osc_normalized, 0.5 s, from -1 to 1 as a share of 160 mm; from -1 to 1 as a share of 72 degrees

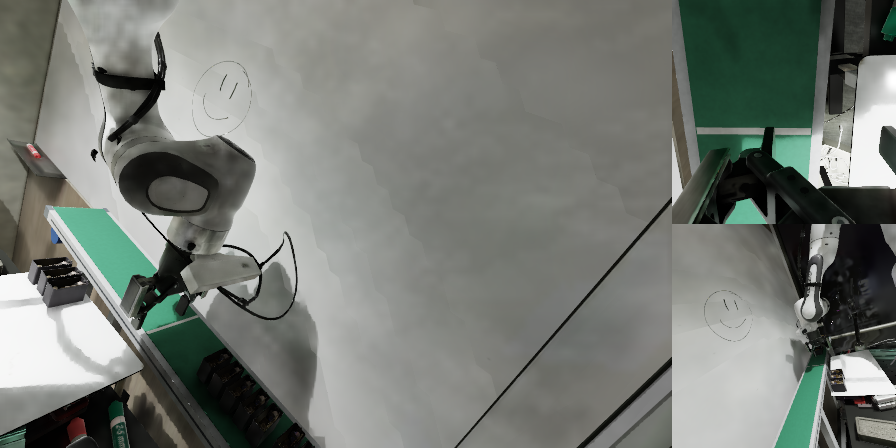R 406 -88 101, -3 3 -100, -100 2 3, 77. Camera 92 -425 511, 91 34 -23, 41 -79 45

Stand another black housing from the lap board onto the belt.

[-0.286, 0.692, -0.002, -0.001, 0.011, 0.021, -0.74]
